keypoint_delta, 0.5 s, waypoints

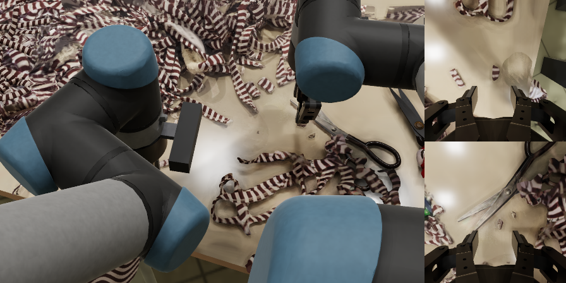R 150 714 514, 0 100 0, -2 0 -100, 45. L -97 711 368, 0 100 0, -17 0 -99, 45. Camera 768, 0 85 52, 100 0 0

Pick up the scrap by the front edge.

R503507497498501477501501520 L502509498502500518498500483
